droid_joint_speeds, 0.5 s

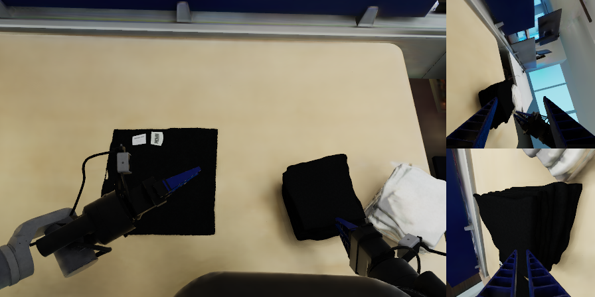R joints 30 -22 -5 -132 -46 43 -24, 307 -248 117, 76 20 -62, -60 -16 -79, 16. L joints -28 66 -66 -99 41 -37 7, 384 84 219, 58 -81 1, -23 -16 96, 71. Camera 137 14 889, 41 2 -91, 4 -100 0

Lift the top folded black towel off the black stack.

[-0.03, 0.01, 0.03, 0.08, 0.00, -0.05, -0.04, 0.85, 0.00, 0.00, 0.00, 0.00, 0.00, 0.00, 0.00, 0.31]
